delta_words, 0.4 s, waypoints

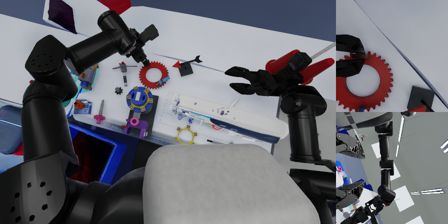R 210 523 225, -97 -25 1, -9 38 92, 53. L -115 823 447, 22 97 14, 52 0 -85, 10. Camera 863, 0 98 20, 100 0 0

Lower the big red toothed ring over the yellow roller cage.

R right 0 open 1 L left 17 up 112 away 1 tipaway 3 ccw 2 close 10
